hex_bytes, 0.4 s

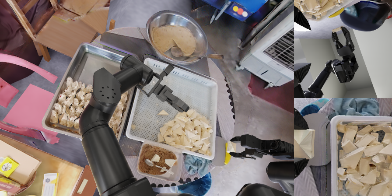R 652 796 122, -16 98 11, 22 -7 97, 48. L 370 711 264, 82 1 -57, -19 -94 -28, 62. Camera 913, 24 89 38, 96 -26 0

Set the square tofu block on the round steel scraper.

7447CFA678DE60D7F985B800800800800800800558
